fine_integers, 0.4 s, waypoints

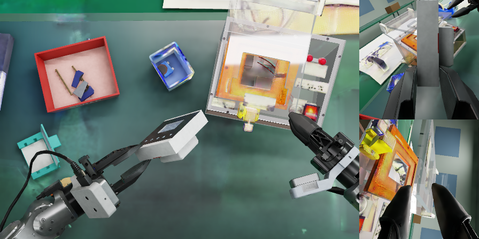R 273 -207 156, 72 68 -16, 7 17 98, 22. L 217 35 170, 56 -82 -9, -79 -50 -36, 22. Camera 169 -15 859, 15 -2 -99, -1 -100 1
27321,-20682,15624,7363,19112,15672,2197,21749,3532,17005,16179,-12876,18017,2174

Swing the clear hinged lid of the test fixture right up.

27937,-20686,23899,10509,19209,17823,2090,21865,3328,17178,16193,-12867,18093,0
